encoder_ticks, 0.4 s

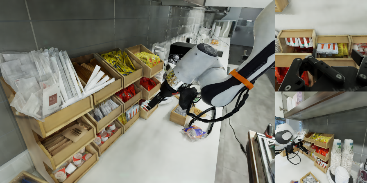R joints 73 11 -65 -142 -20 178 35, 589 79 168, 51 -10 -85, 11 99 -4, 86. Camera 371 656 557, 41 -78 -47, -87 -49 5
2875,2178,1306,433,1825,4070,2450,86

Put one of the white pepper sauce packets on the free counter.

2663,2322,1517,523,1898,4132,2450,54
